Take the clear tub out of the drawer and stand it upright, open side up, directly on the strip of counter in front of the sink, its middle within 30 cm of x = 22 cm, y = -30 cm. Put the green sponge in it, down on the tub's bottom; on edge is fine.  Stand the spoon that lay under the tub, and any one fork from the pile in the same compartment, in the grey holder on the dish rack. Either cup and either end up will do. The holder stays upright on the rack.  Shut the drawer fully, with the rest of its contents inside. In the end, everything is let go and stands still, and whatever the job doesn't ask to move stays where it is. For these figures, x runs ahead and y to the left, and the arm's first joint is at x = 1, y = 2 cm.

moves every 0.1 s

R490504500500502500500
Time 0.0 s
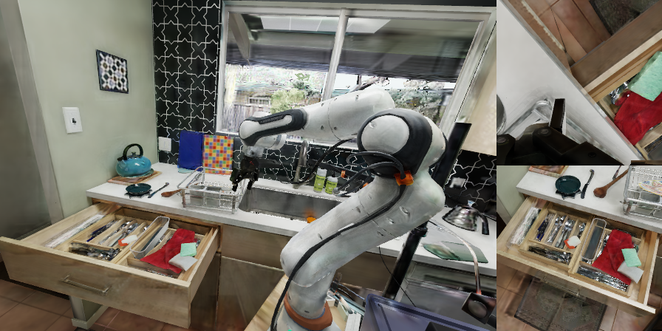C518 R502592436483598496429485432088e579511340

R481508500500505499500
R467513500501508499500
R457517500501510499500
R453519500501511499500
R452521501501512499500
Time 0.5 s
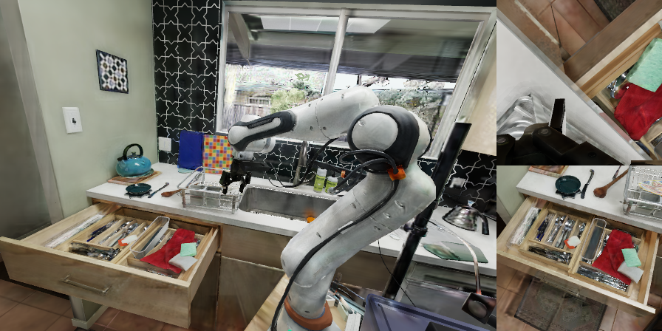C518 R491597435485599499422488438088e574510343

R451520502501513499500
R451519503501513499500
R462513504500510500500
R461512505500510500500
R458512505500511500500
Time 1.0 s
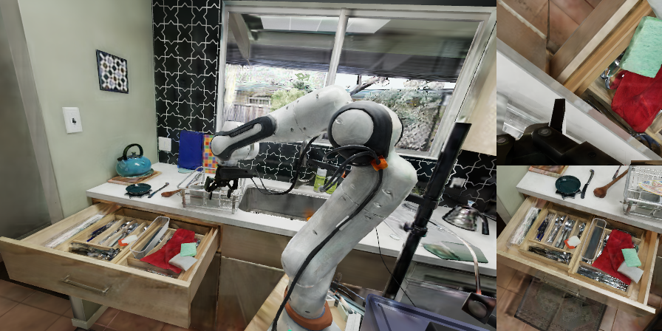C518 R478604435487599502416490447088e566508349

R452514505501512500500
R460511503500509500500
R459513504500509500500
R458514505500510500500
R453515505501512500500
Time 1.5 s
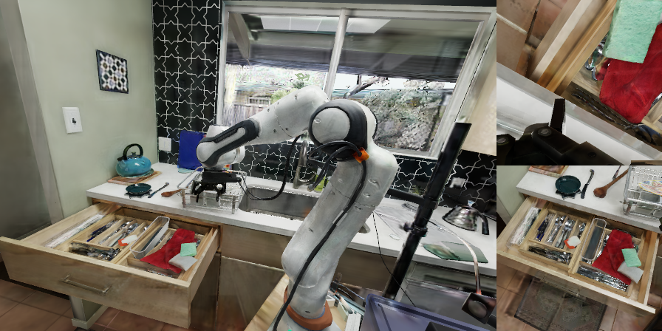C518 R463609434488599505409491459088e556507355

R461512505501509499500
R460514505501509499500
R459515507502510498500
R454516507502512498500
R462513507502509498500
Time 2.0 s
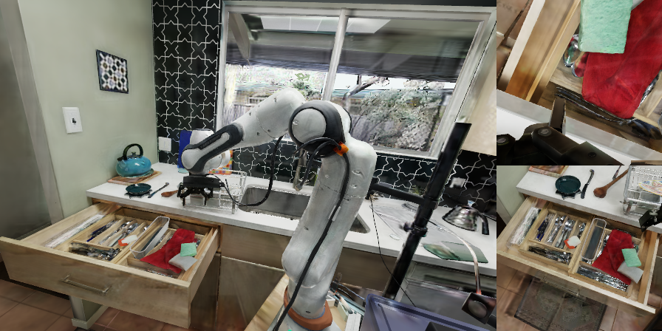C518 R449615434491599507405493470088e546508362

R460514507502509498500
R458515507502510499500
R453516507502511499500
R461513506502508499500
R459515506501509499500
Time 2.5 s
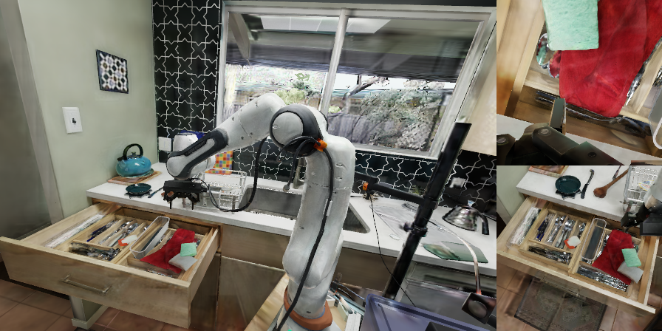C518 R436620433493599509402495481088e535511369

R457516507502510498500
R453517507502511498500
R461514506501508498500
R460515505501509498500
R460515505501510497500
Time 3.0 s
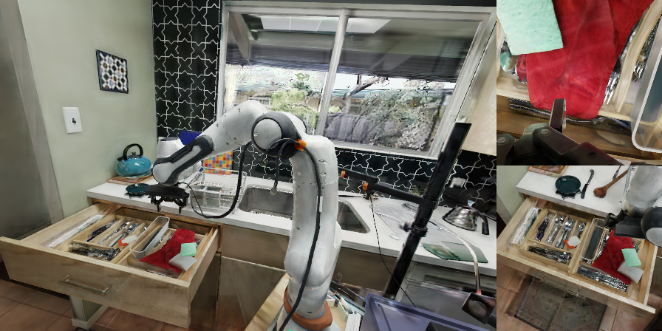C518 R422626434494599511400495492088e524517375

R456516505501511497500
R465513504501509497500
R464514504501509496500
R465514505501509496500
R465513506501509496500
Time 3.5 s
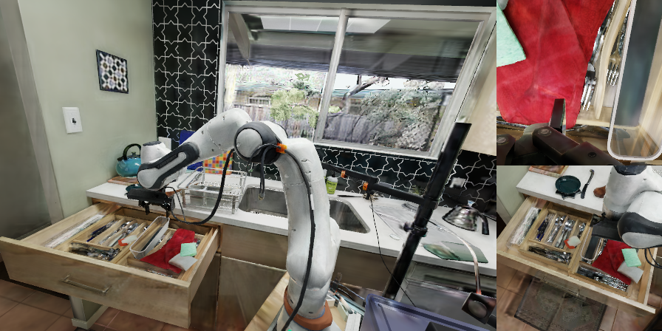C518 R409632433497599512400496503088e514524379

R468512506501508496500
R478508507501506497500
R482507507501506497500
R485505507501505497500
R486504506501505497500
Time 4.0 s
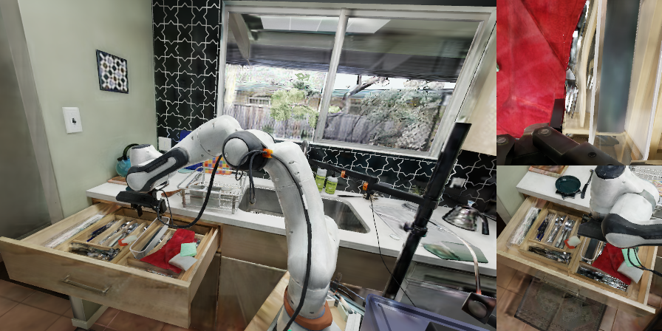C518 R401635433498599512400497510088e507530382

R487503505501504497500
R489503504502504497500
R490503504502503497500
R491503504501503497500
R491503504501503497500
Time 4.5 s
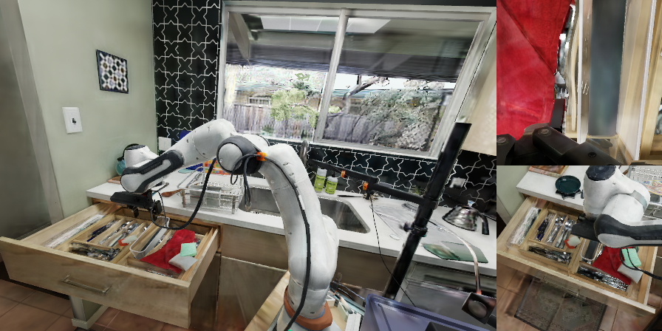C518 R397636433499599513401498512088e503534382

R494502504501503497500
R497502504501502497500
R499501504501502497500
R501500504501502497500
R501499504501501497500
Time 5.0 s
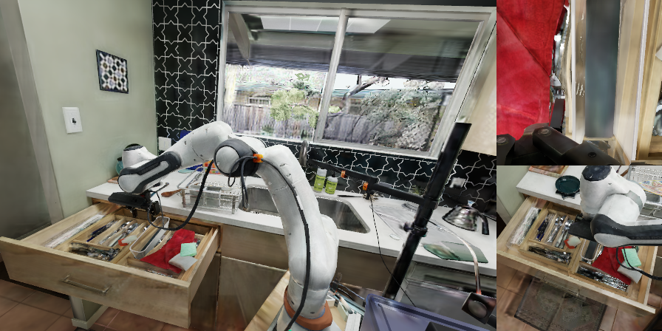C518 R395637434500599512401498514088e501536383

R502498503501501497500
R501499502
hold
hold
hold
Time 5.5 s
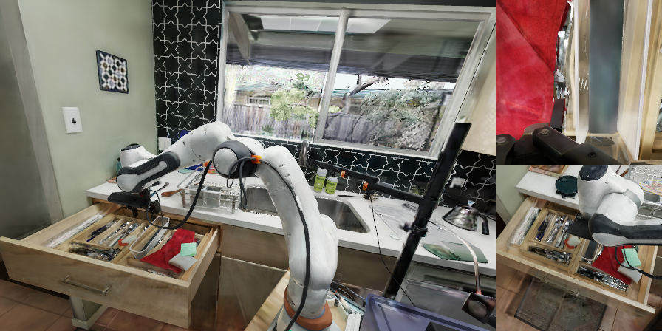C518 R395637434503599513401500515088e500537383

hold
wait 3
R501509504
R501520509
R502533515
R500542519501500501500
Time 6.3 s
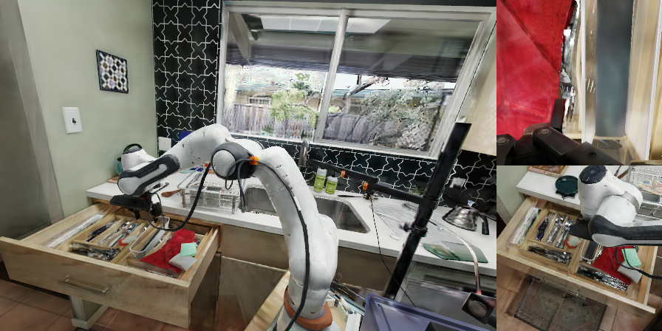C518 R397641435504599513401502516088e500538383

R497541519
R496541519501499503500
R495537517501498503500
R494527513501498503500
R494523511501498503500
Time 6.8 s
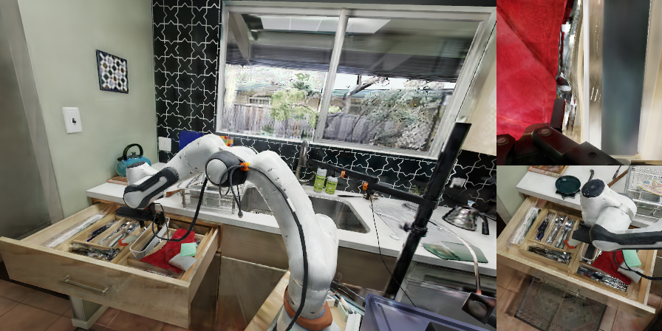C518 R398656441506599515401503516088e496545386

R494520508500498503500
R495519507500498503500
R495514506500498503500
R495513506500498504500
R495512506500498504500
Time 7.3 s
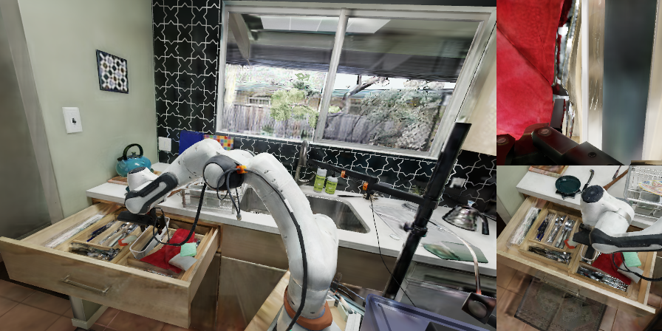C518 R398662442506599515401503516088e494548387

R496511506500498503500
R497512505500498503500
R497511505500498503500
R496511505500498503500
R496510505500498503500
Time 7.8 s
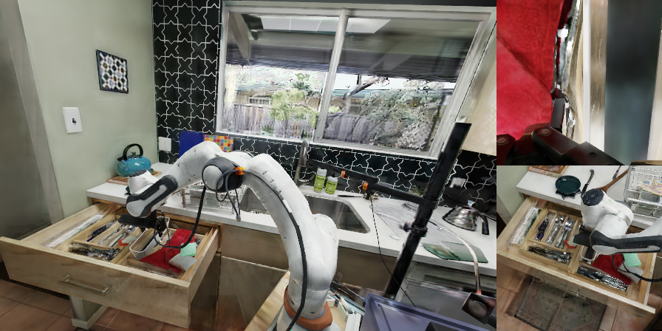C518 R398666443506599515401503516088e493550388

R496507505500498503500
R495504504500498504500
R495502504500498504500
R495501504500499503500
R498502503
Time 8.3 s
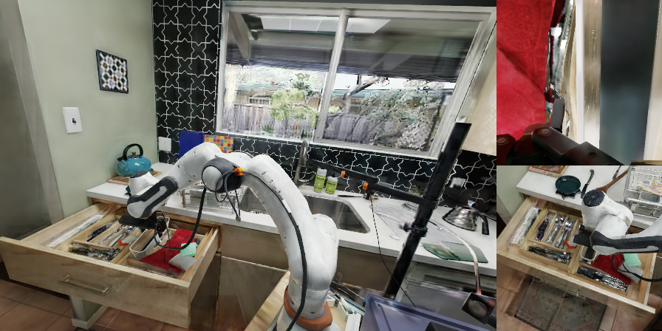C518 R397667444504599515401502516088e493551388

R499502501
hold
R500501498
R500500497
R500500497
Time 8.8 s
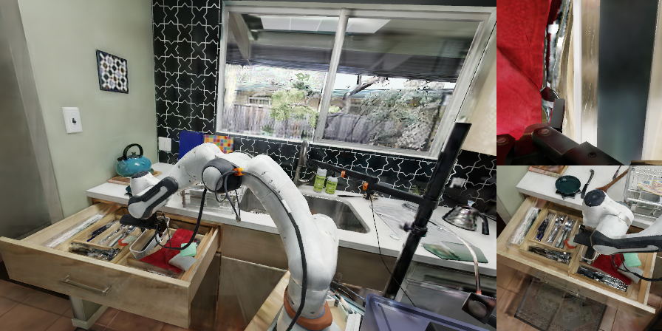C518 R397667444503599515401501515088e493551389

R500499497
R501499498
hold
hold
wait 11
R501499499500500500460
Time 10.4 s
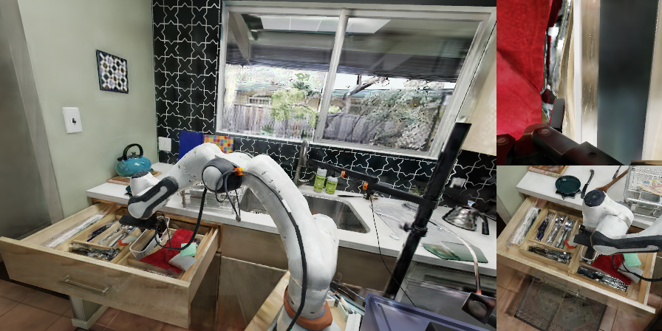C518 R397667444503599515401501515087e493551389

R501499499500500500460
R500500500500500500460
R500500500500500500460
R500500500500500500460
R500500500500500500460
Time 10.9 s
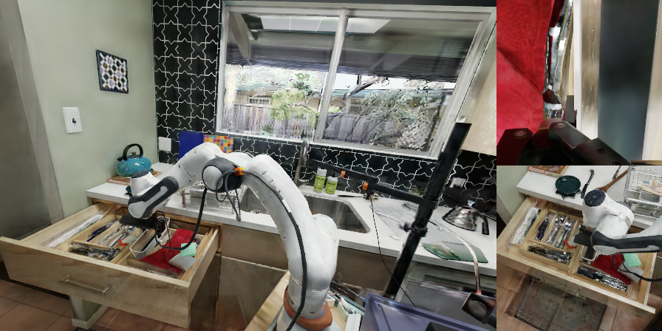C518 R397667444503599515401501515075e494550389

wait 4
R500490499495500501490
R500481498490500502490
R501471497485499503490
R502463498482499503490
R500465486486498502490
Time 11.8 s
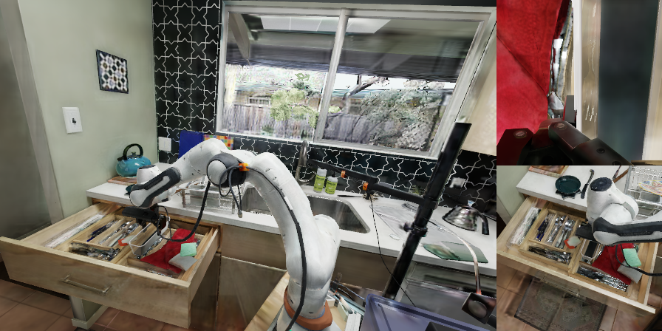C518 R397662442500600503401499516075e496548391

R496470473491498500490
R495482473495498499490
R499486464497498498490
R506487461
R510488468
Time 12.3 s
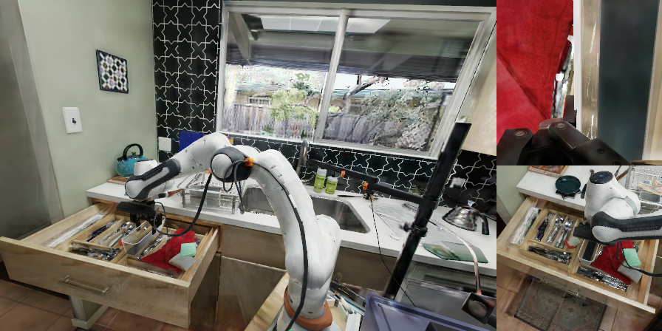C518 R396654431499600494401499513075e499543390

R522484473501498499490
R533481479501495499490
R542480482501492500490
R534483488501493501490
R537483490501493501490
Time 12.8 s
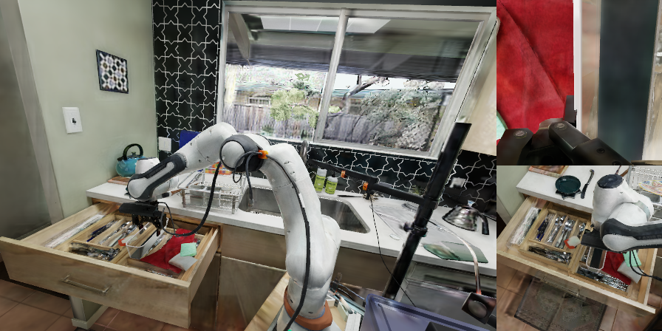C518 R406649423501600494400501506075e506533385

R539483491501492502490
R543482490501491502490
R536484492501492502490
R538483493501492502490
R539482494501491502490
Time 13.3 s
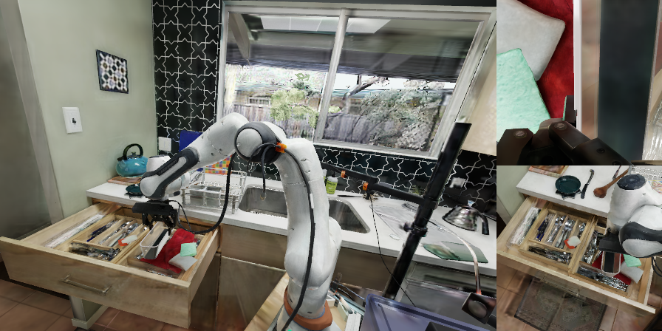C518 R420644420502600494400502496075e516523380

R543482495501490502490
R535484497501492502490
R536484499502490503490
R537484500502488503490
R542483501502487503490
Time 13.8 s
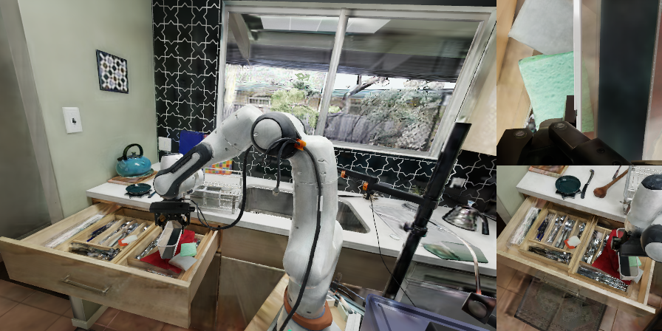C518 R435641418502600494401501483075e526516374

R533485502502489503490
R535484504502489503490
R536484505502488503490
R541483507502487503490
R532485507502490503490
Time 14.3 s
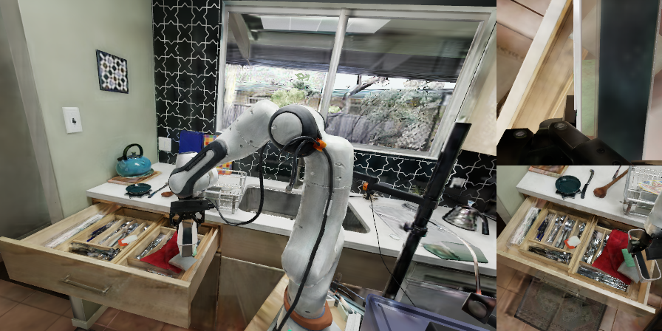C518 R450638418503600495405501469075e536511368

R534484508502489503490
R535483508502488503490
R539483509502487503490
R531484509502490503490
R533483509502489503490
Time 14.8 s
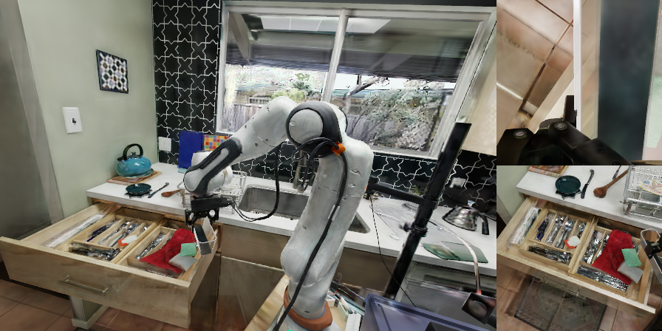C518 R465635419503600495410500457075e546508361

R535482509502488503490
R540481509502487503490
R532483508502490502490
R534482508502489502490
R536481508502488502490
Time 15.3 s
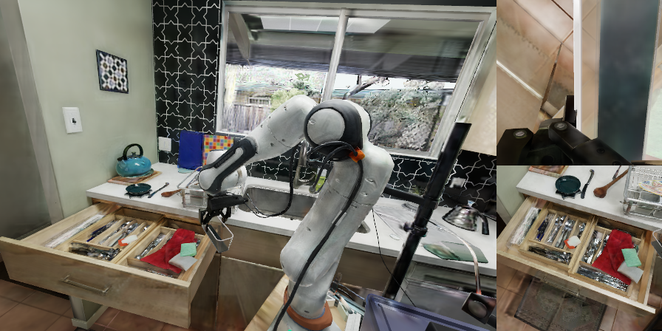C518 R479632421502600496417499445075e555507354

R542480509502486502490
R535481509502489501490
R538480509502489500490
R541479509503488500490
R546478510503486500490
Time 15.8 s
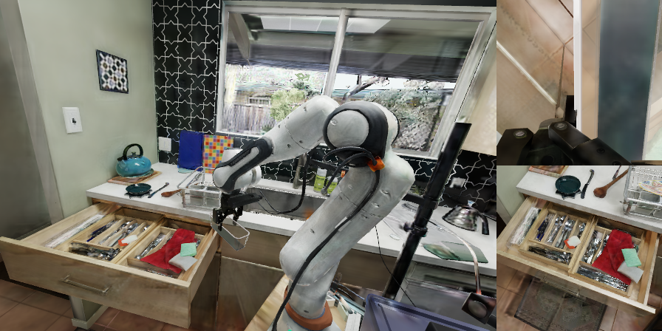C518 R491630421500600496424497435075e563508348

R538480511503489500490
R540479511503488500490
R542479512503487499490
R547478514503485499490
R539480514503489499490
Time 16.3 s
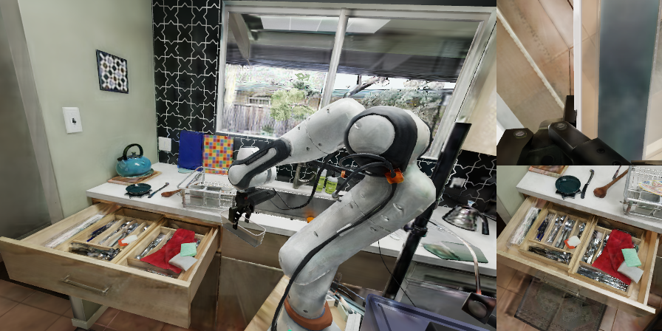C518 R507627423500600496436497424075e573510340

R540480517503488500490
R542480521503487499490
R547480525503485499490
R539481523503489499490
R537481528503490499490
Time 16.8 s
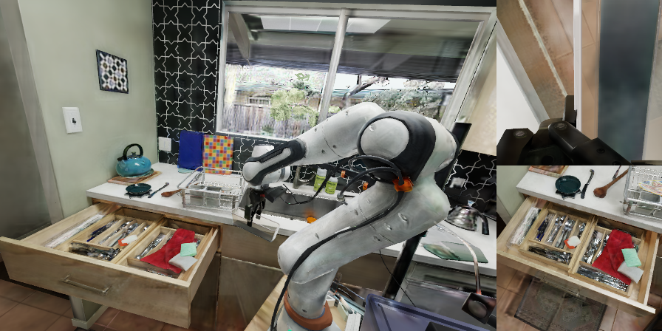C518 R520624427499600497448497415075e578513335

R537482533503490499490
R540482539503489498490
R534482536503492498490
R533482542503492498490
R533483547502491497490
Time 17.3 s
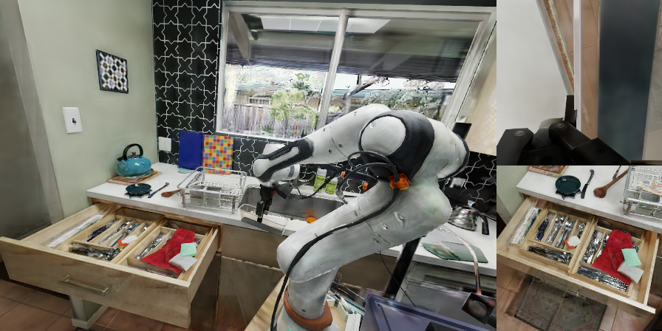C518 R530622435497600498458497409075e580513335

R535485553502490497490
R529487546501493496490
R527494546501494495490
R524499543502495495490
R523501543502495495490
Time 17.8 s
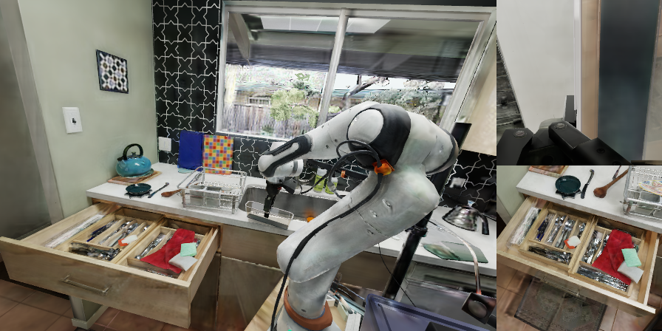C518 R537621443496600498465496406075e578511340

R519500539503497496490
R514502534503498496490
R510503530503499496490
R508504528503499497490
R507502526503499497490
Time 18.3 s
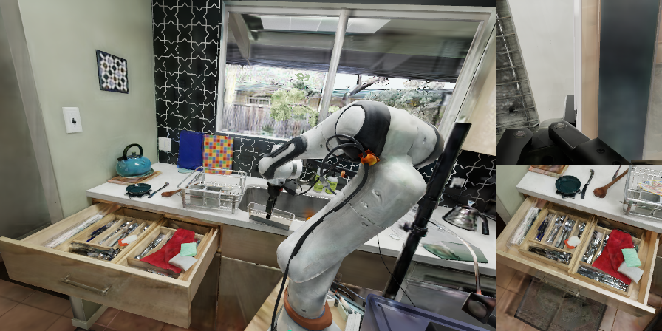C518 R540626447498600497467496406075e575510346

R507502525503499497490
R506501524503499497490
R505502523504499498490
R505502522504499498490
R506502521503499498490
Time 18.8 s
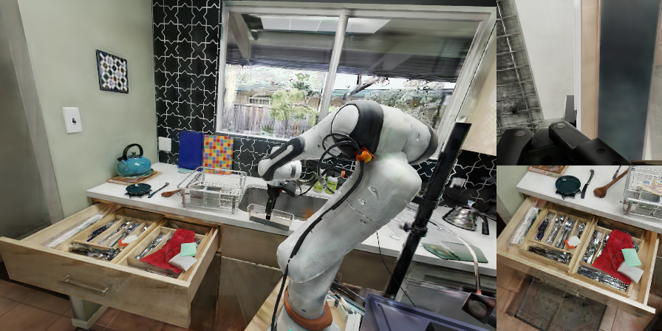C518 R540627449498600498467497406075e574509348

R506502519503499498490
R506502519503499498490
R506502519502499497490
R506502518502500497490
R506502518502500497490
R506502517502500497490
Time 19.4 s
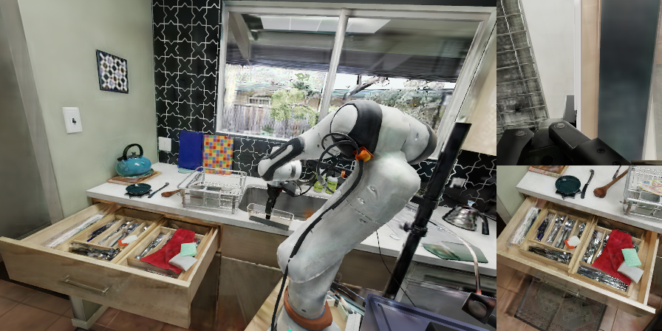C518 R540628450498600499467498406075e573509348

R506502515502499497490
R507502514501499497490
R507502513501499497490
R506502512
R506502510
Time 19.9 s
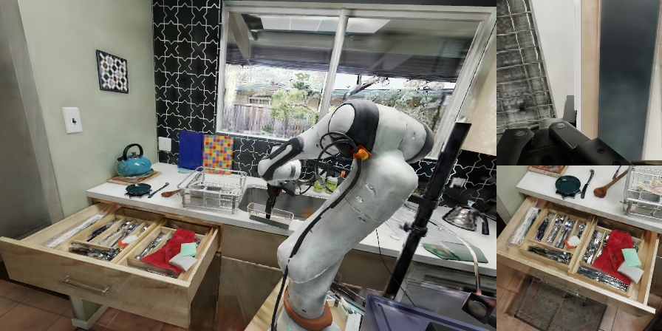C518 R540628452498600499468499405075e573509350

R505502509
R505502507
R504501505
R504501504
R504501504
R504501504
R505501507
R505501510
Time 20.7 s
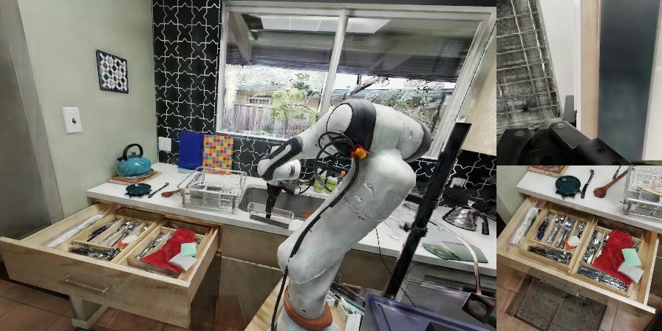C518 R541628453499600499468499405075e572509351

R505501511
R505501509
R504501507
R503501505
R503501504
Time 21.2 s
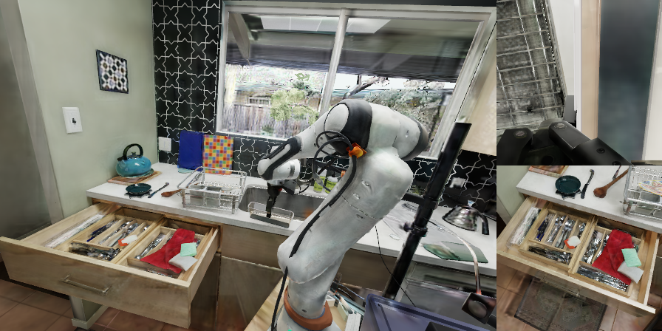C518 R541628454500600500468499405075e572508352

R502501504
R502501504
R502501503
R502501503
R502501503
R502501502
R502501502500500500514
R502501502500500500514
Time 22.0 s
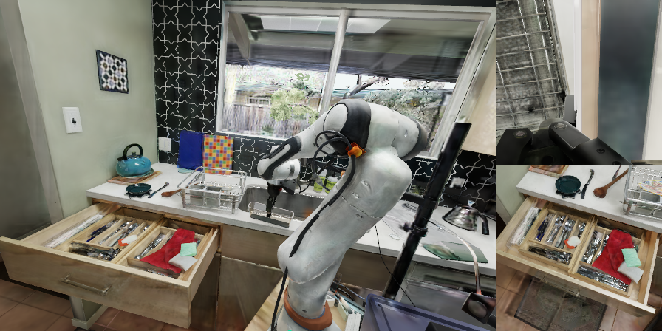C518 R541628455500600500468499405078e571508352

R502501502500500500514
R501499502501500500508
R499496502
R498494502
R498494501
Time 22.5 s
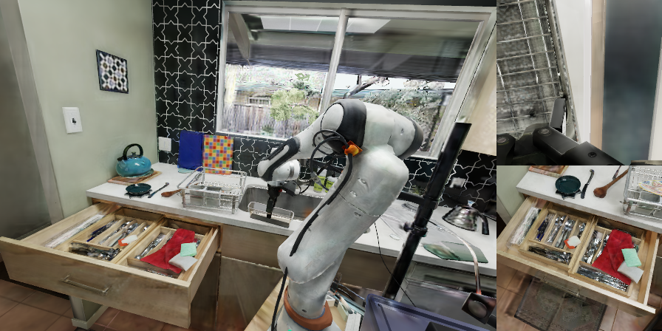C518 R542629455500600499468500405088e570508354

R498494500
R499495500
R499496499
R500497498
R500486497
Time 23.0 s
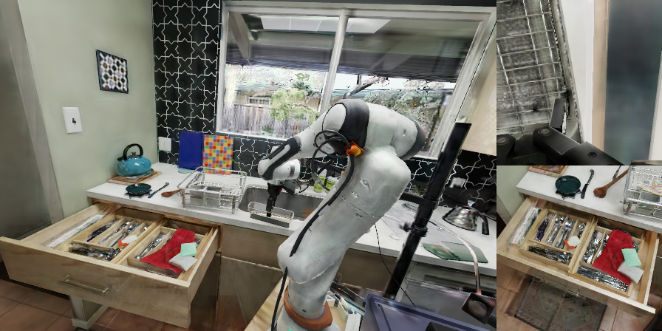C518 R542628456500600501468501405088e571508353

R500476496
R495464493499503499500
R490455490499505498500
R479465484500511497500
R470479479500517496500
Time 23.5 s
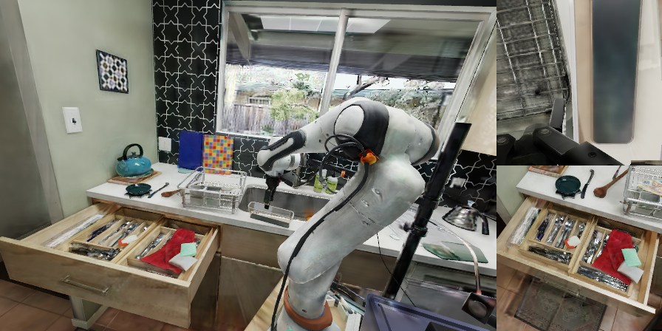C518 R538617455499600502466502406088e575509347

R471492479500517496500
R468502477500519495500
R466507475500520495500
R467507476500520495500
R465508476500521496500
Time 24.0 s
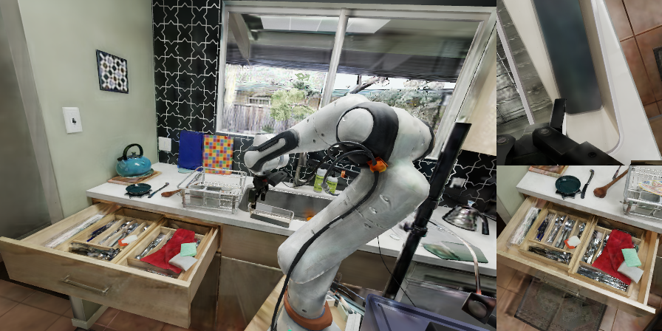C518 R524614448505600505447507416088e573509344

R463508476500522496500
R464509477500520497500
R461512478499521497500
R458515478499522497500
R461516481498521497500
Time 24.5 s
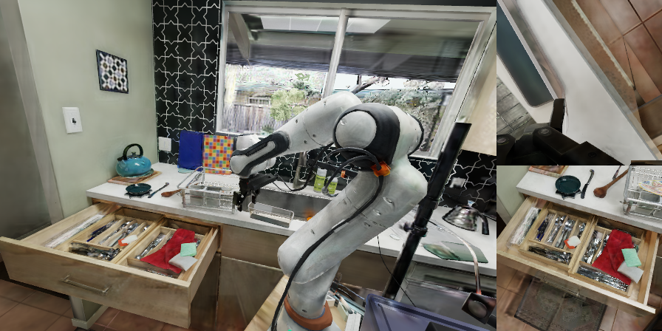C518 R510615440511599509427514433088e568509343

R458519484498518497500
R456520488497515498500
R452522489497514498500
R462519493497511499500
R460522495497510499500
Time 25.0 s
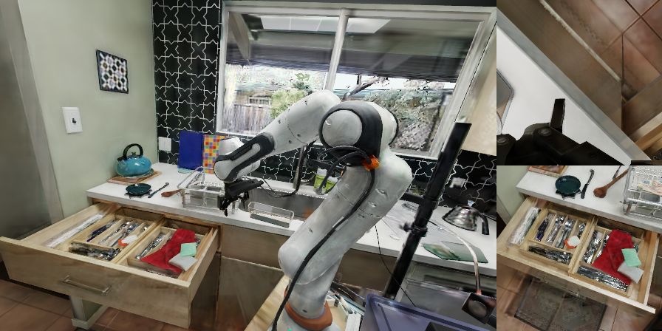C518 R496620436515599508419517444088e561507349

R458525497497509499500
R452529496497510499500
R458527496497508500500
R456529496497509500500
R455530497497509500500
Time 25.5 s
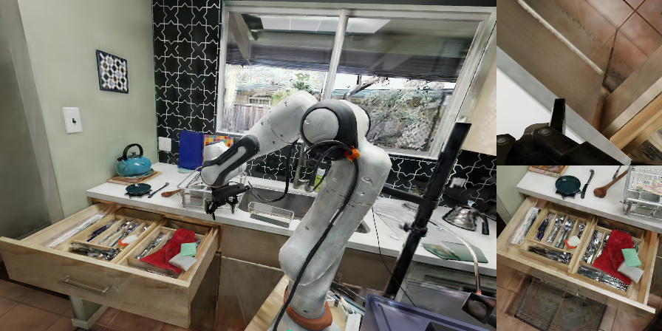C518 R484626434517598508415518451088e552507357

R452532497497510499500
R459528497497508499500
R458530498498508499500
R456531498498509499500
R453533498499509499500
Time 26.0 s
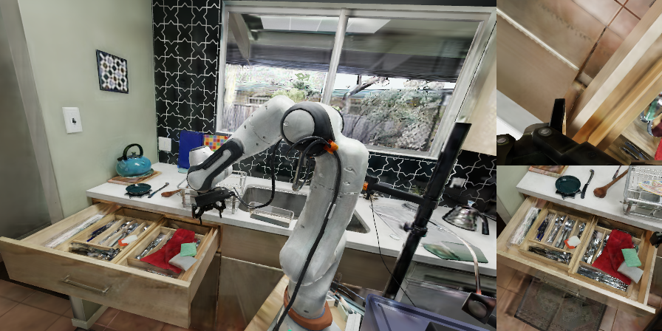C518 R470632433517598506411518459088e542509365

R461530499499508498500
R460532499499508498500
R461531500499508498500
R461531500499507498500
R464529499499507498500
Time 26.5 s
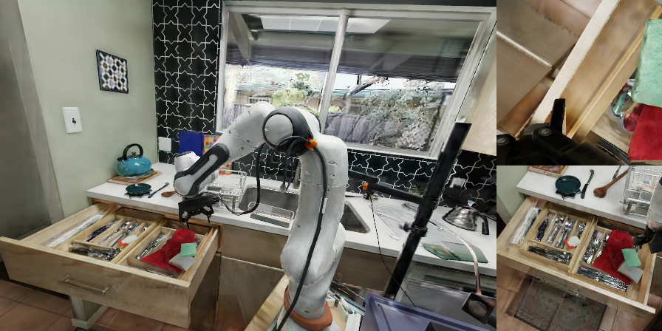C518 R457639432519598506408519466088e532513373

R474525499498505498500
R478522499498505498500
R482520499498505498500
R484518498498504497500
R486518497498504497500
